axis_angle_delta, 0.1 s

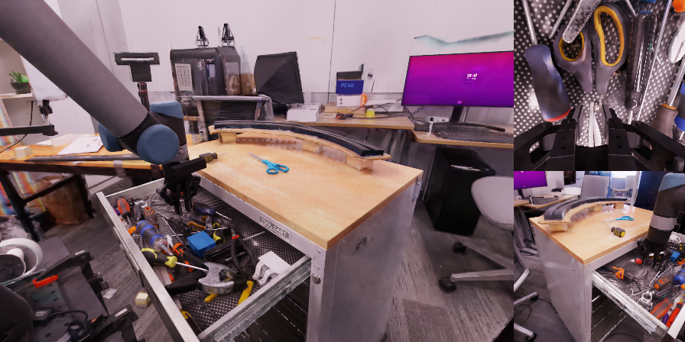R 422 165 -91, 0 0 -100, -99 -14 0, 22. Camera 188 -482 294, 58 72 -39, 77 -64 -3

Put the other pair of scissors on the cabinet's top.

position: -0.1 -0.1 -1.1; rotation: -0.32 0.93 -0.18 0.2; gripper: 2.2
